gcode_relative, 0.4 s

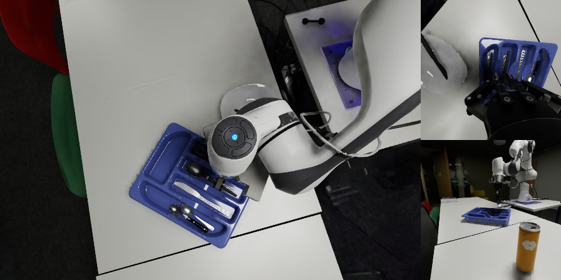R 561 220 118, -1 6 -100, 64 77 4, 25. Camera 626 272 817, -7 -21 -97, -96 26 1

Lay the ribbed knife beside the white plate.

G91 G1 X49.7 Y34.1 Z-28.4 A-0.8 B-1.3 C-1.9 S24.2
